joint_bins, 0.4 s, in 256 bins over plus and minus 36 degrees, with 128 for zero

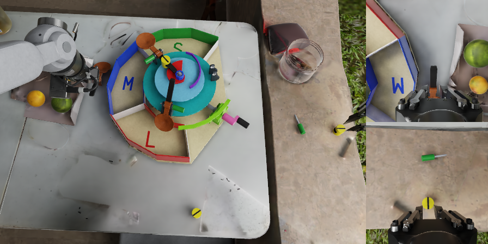R joints -112 -31 45 66 46 22 -67, 459 -493 54, 0 29 -96, 100 3 1, 22. L joints 110 58 -54 -92 21 -34 23, 567 261 71, 27 0 -96, 3 100 0, 22. Camera 122 -27 896, 37 1 -93, 4 -100 0

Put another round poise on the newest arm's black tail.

125 124 127 129 127 125 129 113 128 128 128 128 128 128 128 61
